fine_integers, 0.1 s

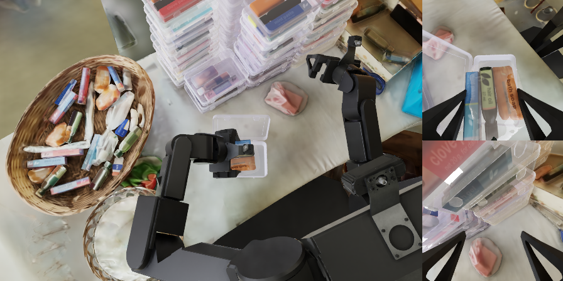R 444 -230 133, 78 -1 -63, -33 -86 -40, 99. L 306 107 72, -18 -55 -82, -90 42 -9, 85. Camera 97 282 1243, 23 -11 -97, -42 -91 0
44393,-22956,13348,-25512,7103,-12268,9928,30626,10708,7190,13830,-22258,5425,8478

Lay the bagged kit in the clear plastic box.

44393,-22955,13343,-25518,7104,-12258,9928,30496,10296,7268,13706,-22418,5452,7298
